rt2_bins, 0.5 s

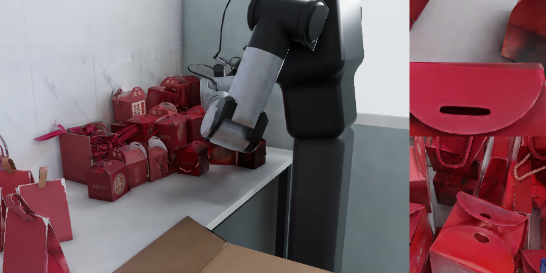R 440 -240 244, 81 8 -58, 12 -99 4, 103. L 299 -77 115, 27 -61 -74, -91 -41 0, 87. Camera -323 1074 483, 50 -83 -25, -85 -52 0

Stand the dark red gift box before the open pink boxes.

0 128 128 128 128 128 128 0 116 143 147 128 128 151 53
